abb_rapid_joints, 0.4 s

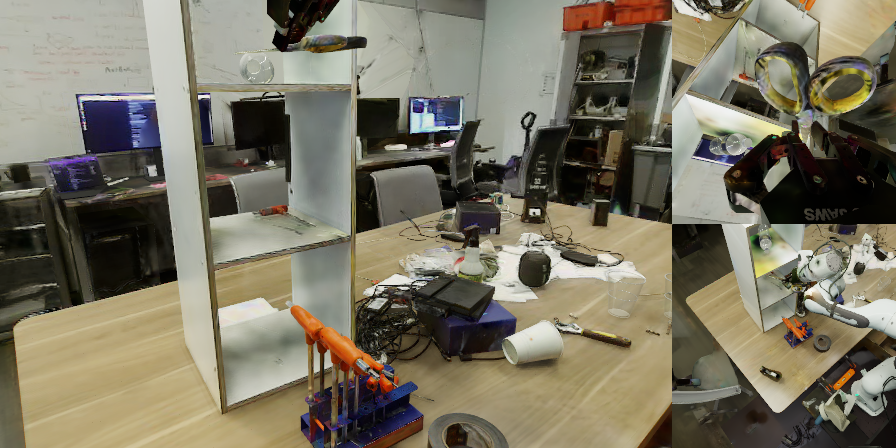R joints -7 -15 16 -114 6 142 -18, 631 112 668, 66 8 -75, -32 93 -19, 20. Camera 80 428 596, 78 -56 -29, -58 -81 -1
MoveAbsJ [-6.9,-14.9,15.7,-114.2,6.0,141.6,-18.3], vmax, fine, tool0;
g_MoveTo 19.6;

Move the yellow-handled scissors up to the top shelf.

MoveAbsJ [-7.3,9.1,17.8,-86.2,-6.2,135.8,-10.4], vmax, fine, tool0;
g_MoveTo 0.1;
